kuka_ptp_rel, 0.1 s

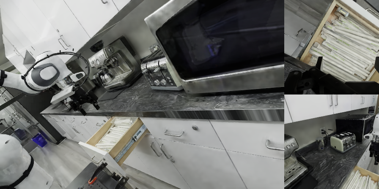R joints 18 -20 6 -155 7 135 -16, 354 169 119, 0 5 -100, -56 83 4, 87. Camera 138 -698 333, 49 81 -32, 62 -58 -53

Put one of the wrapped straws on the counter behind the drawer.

PTP_REL {A1 0.79, A2 1.16, A3 1.57, A4 0.86, A5 -0.23, A6 0.16, A7 1.73}
